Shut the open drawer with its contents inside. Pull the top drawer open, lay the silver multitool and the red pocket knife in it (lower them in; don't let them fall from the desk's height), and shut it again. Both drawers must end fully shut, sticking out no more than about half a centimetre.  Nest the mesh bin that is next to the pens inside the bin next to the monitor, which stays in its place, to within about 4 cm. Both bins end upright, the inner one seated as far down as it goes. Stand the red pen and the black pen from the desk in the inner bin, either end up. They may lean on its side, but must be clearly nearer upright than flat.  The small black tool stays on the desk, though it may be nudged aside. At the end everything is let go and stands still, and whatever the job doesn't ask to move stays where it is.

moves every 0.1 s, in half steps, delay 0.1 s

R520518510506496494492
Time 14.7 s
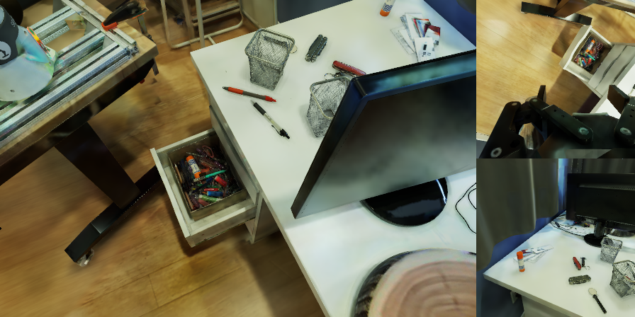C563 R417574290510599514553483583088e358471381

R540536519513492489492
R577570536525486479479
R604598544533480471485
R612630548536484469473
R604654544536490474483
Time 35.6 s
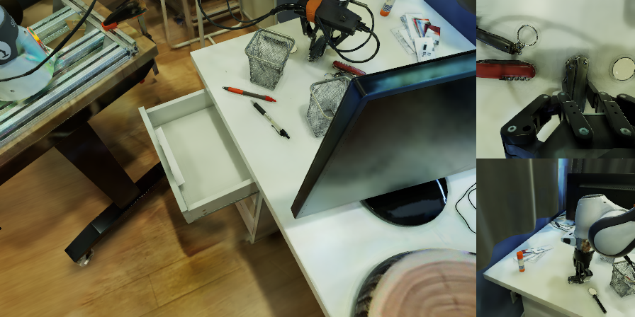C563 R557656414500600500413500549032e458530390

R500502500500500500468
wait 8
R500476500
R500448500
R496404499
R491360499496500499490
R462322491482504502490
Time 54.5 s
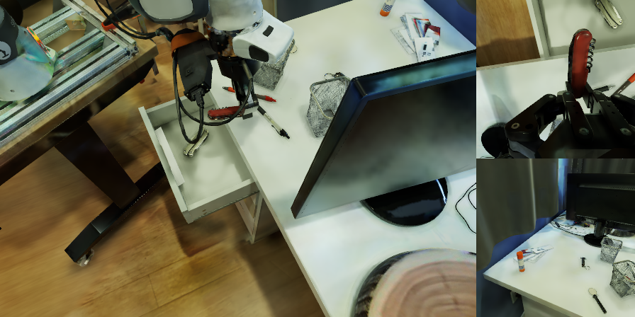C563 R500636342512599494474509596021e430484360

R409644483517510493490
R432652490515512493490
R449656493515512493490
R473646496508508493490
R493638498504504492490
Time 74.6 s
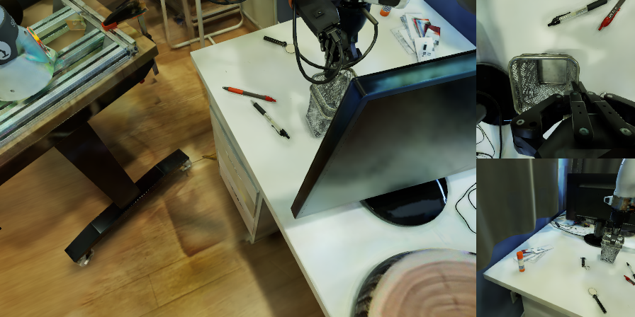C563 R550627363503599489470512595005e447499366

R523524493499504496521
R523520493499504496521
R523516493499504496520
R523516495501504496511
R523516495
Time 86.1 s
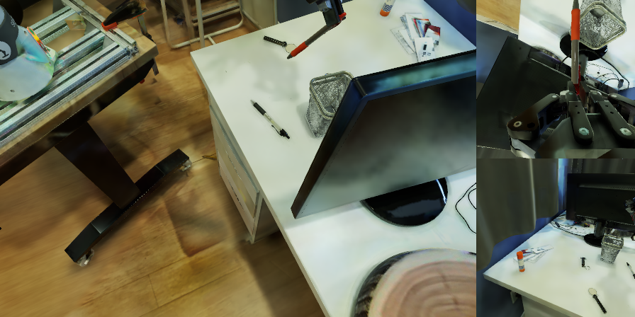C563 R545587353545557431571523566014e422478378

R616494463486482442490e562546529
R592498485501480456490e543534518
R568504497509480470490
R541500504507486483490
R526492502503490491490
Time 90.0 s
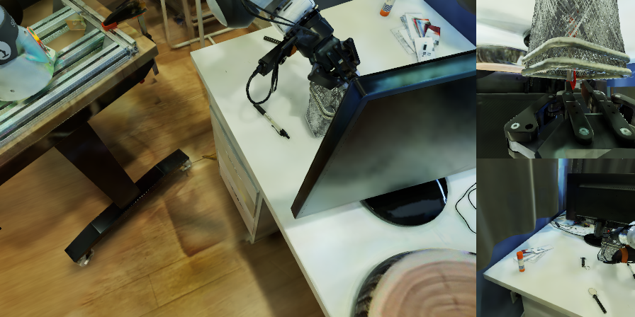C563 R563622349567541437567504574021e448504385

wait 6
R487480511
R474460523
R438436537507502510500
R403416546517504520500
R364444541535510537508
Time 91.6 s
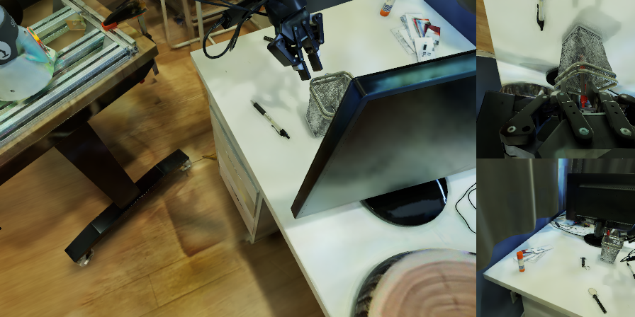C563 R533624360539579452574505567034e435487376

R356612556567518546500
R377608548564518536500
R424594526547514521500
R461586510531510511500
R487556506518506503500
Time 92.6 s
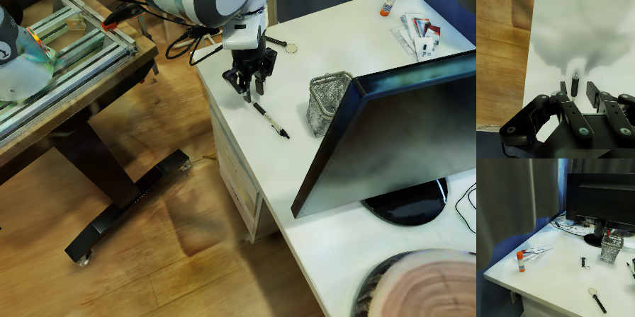C563 R512648367513597481579502561035e441492366

R505498503
hold
hold
hold
R497502499
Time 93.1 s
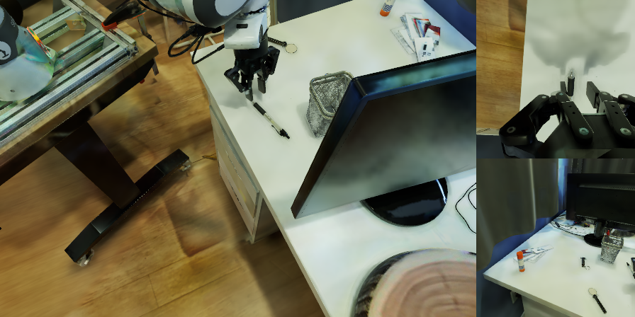C563 R513648367513597482580500560035e441492366

R496502499
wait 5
R503514495
R505526490
R507528489
R510532491
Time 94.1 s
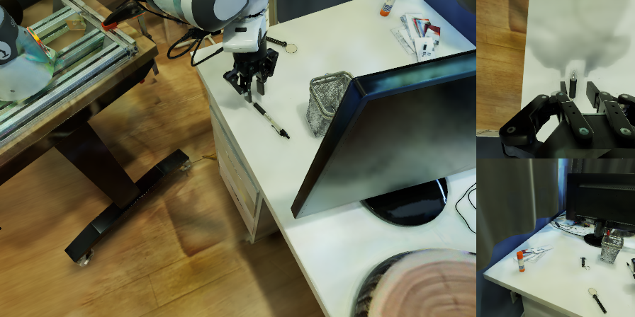C563 R511650367513598483580500560035e442494366

R515530493
R517528495
R518522496
R518520496
R516520499495498497500
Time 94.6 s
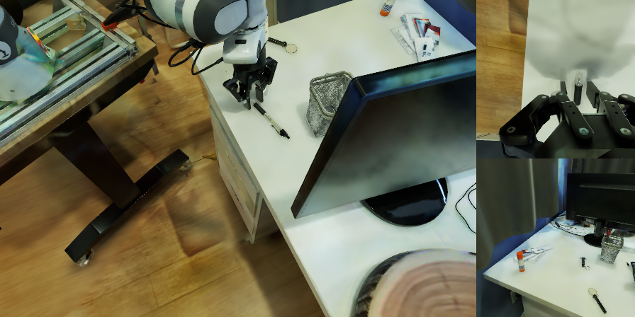C563 R512655366512598484581500559035e445497366

R516520497495498497500
R516522497
R515516500
R515510500
R513510500
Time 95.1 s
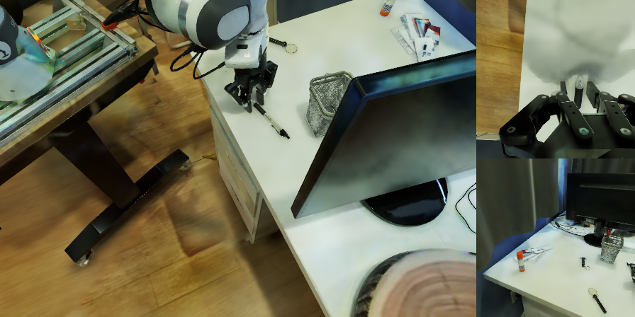C563 R512657365512598484580500560035e447499366

R513510500
R511510501497502497465
R511510501497502497465
R509510501497502499468
R507506502497502499477e505506509
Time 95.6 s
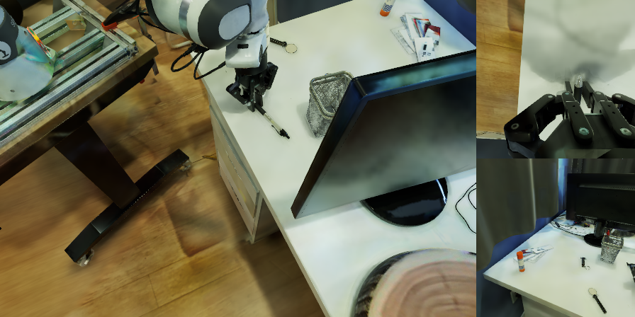C563 R513657365513598483580500560012e447499366

R500500500500500500500
R500500500500500500504
hold
hold
R500506500
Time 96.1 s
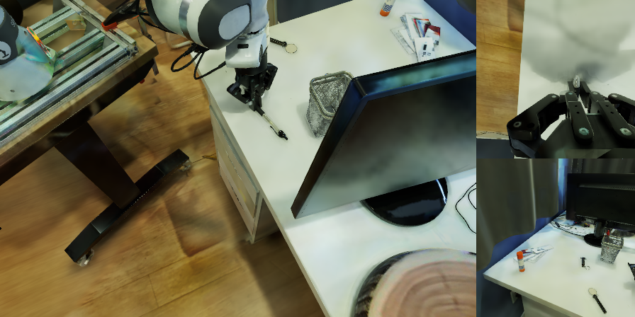C563 R513657365513598483580500561014e447499367

R500512500
R500514500
R500514500
R500514500
R500514500
R500514500
R500514500500500500485
R500514500500500500485
R500514500500500500489
R500514500500500500489
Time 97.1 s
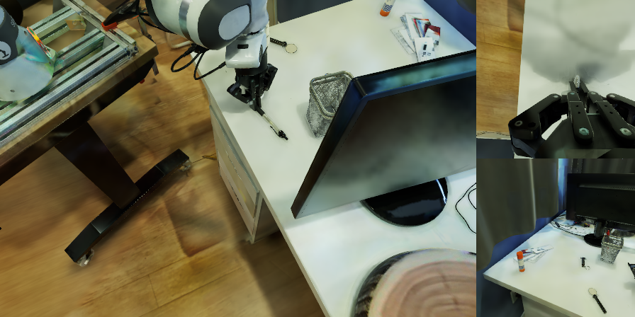C563 R513656365513598483579500561010e445497365

R500514500500500500489
R500514500
R500514500
R500514500
R500514500
R500514500
R500514500
R500514500
R500514500
R500514500
R500514500
R500514500
R500514500
R500486500
R500460500
R501424502512516492490
R501388504526530483490
R499376503538546473490
R490380501545554469490
R484392501548560468490
R483404507551562469490
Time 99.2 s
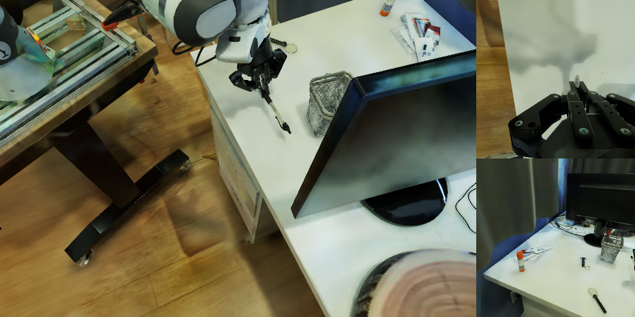C563 R517641365528596501589474536010e438491357

R496402506554564470490
R508398504556564472490
R528386495557564474490
R542376487558564477490
R563362482561562481490
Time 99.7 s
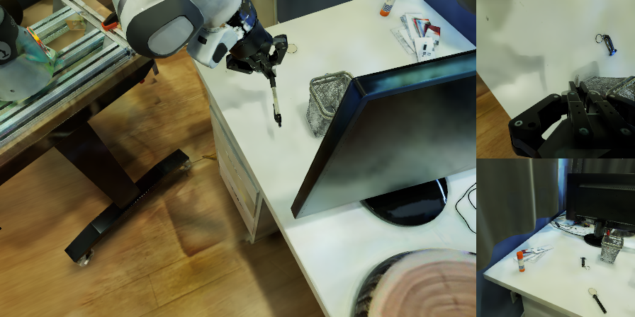C563 R522624366550584519586452486010e430487344

R579352479562560484490
R596350473567556485490
R609358474569552486490
R615384478575544486490
R617404486582536486490e468630334
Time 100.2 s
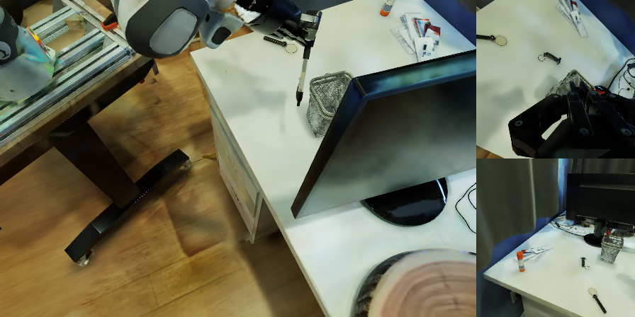C563 R538597361568567529567458439010e419491324

R614432495584526486490e479680324
R609452501587518483490
R592478504572510483490
R575498503558506486490
R550504505537504490490
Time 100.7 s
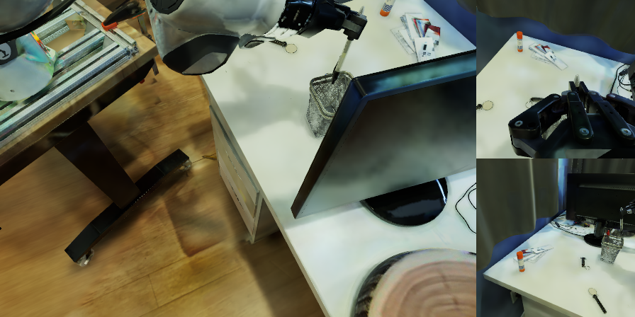C563 R554589359578544544555485418010e415514302

R532498507521500493490
R519488508510498497490
R511482507
R506484504
R501488504
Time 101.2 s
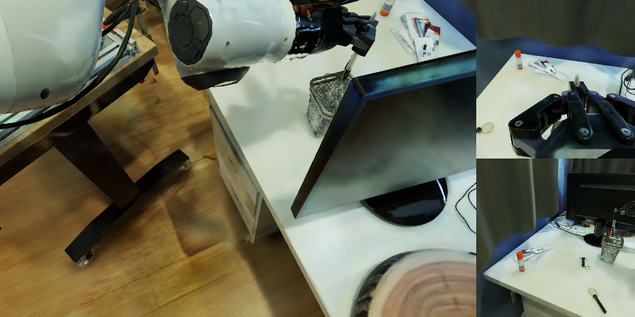C563 R558590360580536548553492416010e416530296

R498494501
hold
R497502499
R497502499
hold
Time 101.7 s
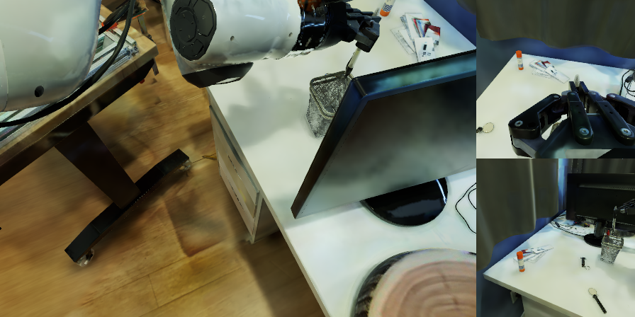C563 R558589360579537548555492417010e415529296

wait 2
R499522503
R499544503
R501578504
R504606505
R510622505
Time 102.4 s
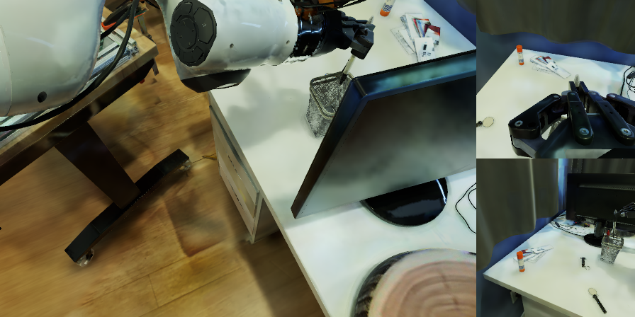C563 R557597360578540548556491417010e416533295

R516626505
R521614506504504492490
R521602506504504492490
R519578507504504492490
R517560507504504492490
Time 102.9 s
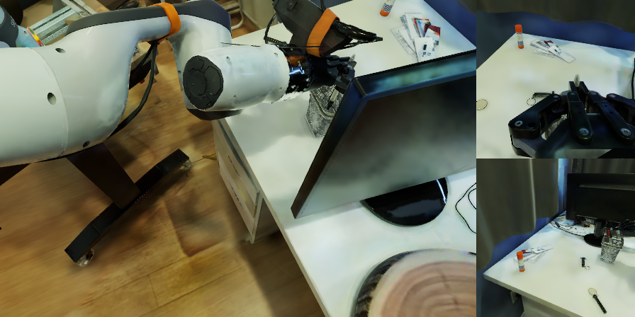C563 R557617360577541549557491418010e419546295

R514542506503504495490
R512534505503504495490
R510524505
R509518508
R505516509501502497514
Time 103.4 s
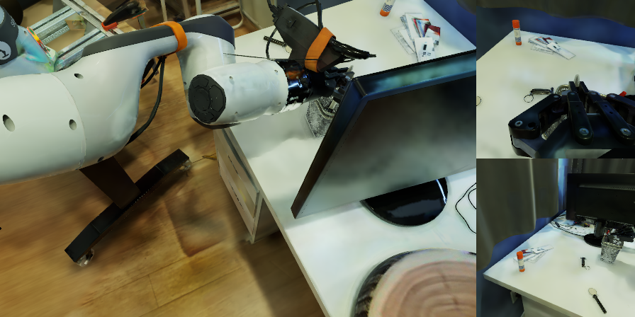C563 R559621359578539549556491417010e419553295

R505514509501502497508
R505514509501502497508
R505512509
R502512508
R502508506
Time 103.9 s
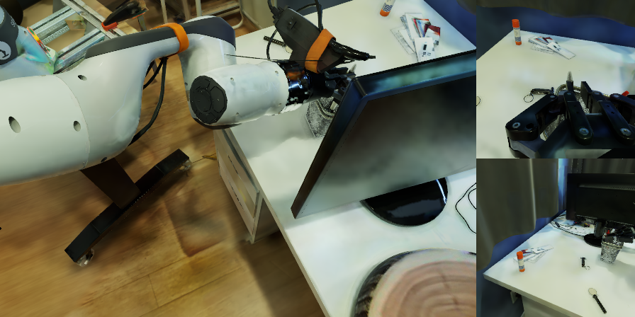C563 R559622360578539549556491417018e420554296

R501504502
hold
R501498496
R499498496
hold
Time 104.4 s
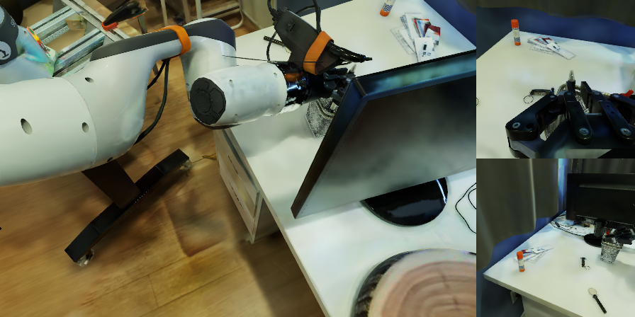C563 R559623361579538548555491417018e420555296

hold
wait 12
R485480492
R472462484
R453428471500500500515
R438400463498500501515
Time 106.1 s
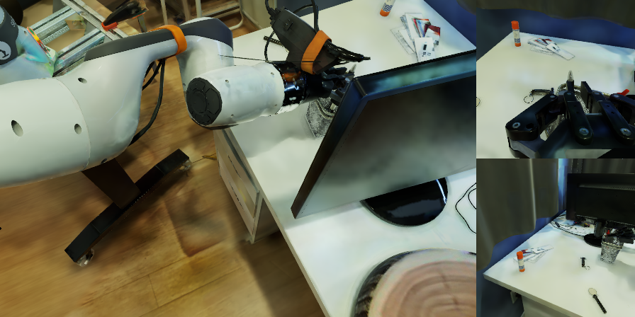C563 R557619359580537548555491417021e417552294

R434380464499500503540
R435374468499500504538
R445392480498498507540
R455414489499498509540
R472452496499498511539
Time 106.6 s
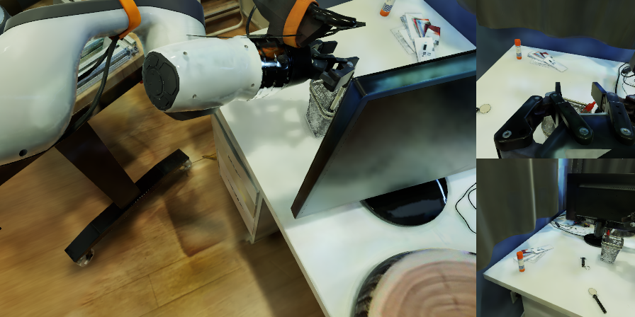C563 R547597352581534548554488417058e405540290

R485478499499500511530
R496494499501500508521
R502498499502500508512
R504500499502500506500
R505498496502502506500
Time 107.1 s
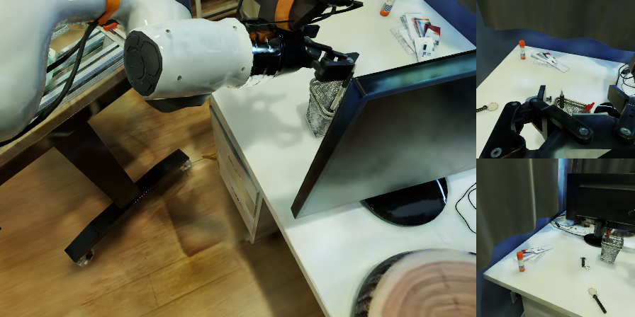C563 R545595353580537548555489417088e402534290

R506496494
R506496494
R505498496
R505500496
R503502497
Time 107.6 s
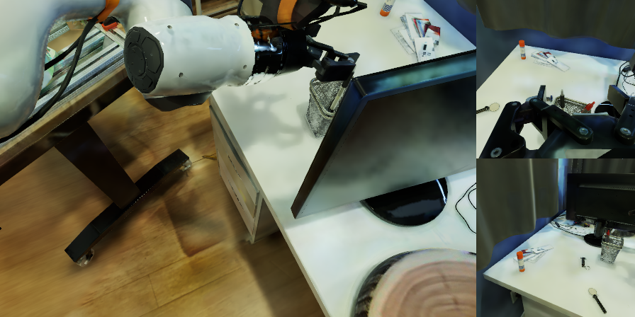C563 R545594352579538548555491417088e402533290

R504502499
R504502501
R503502501
R503502503
hold
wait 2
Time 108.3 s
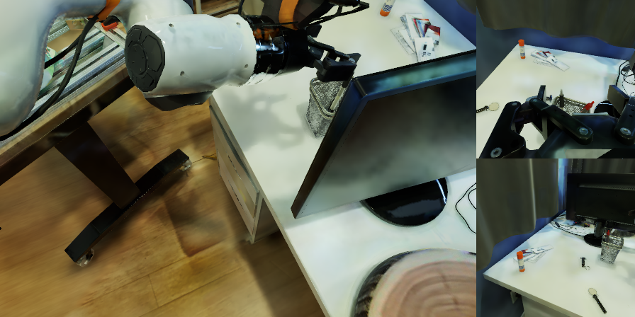C563 R545594352579538548555491417088e402532290

hold
hold
hold
hold
hold
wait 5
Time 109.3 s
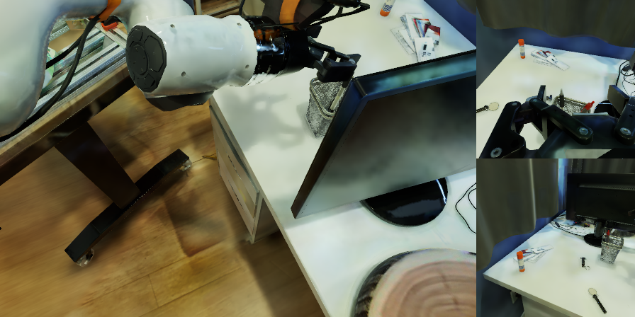C563 R545595352579538548555491417088e402532290

hold
hold
hold
hold
hold
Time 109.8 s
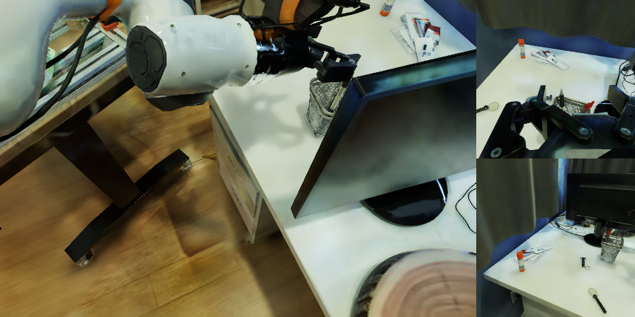C563 R545595352579538548555491417088e402532290

done
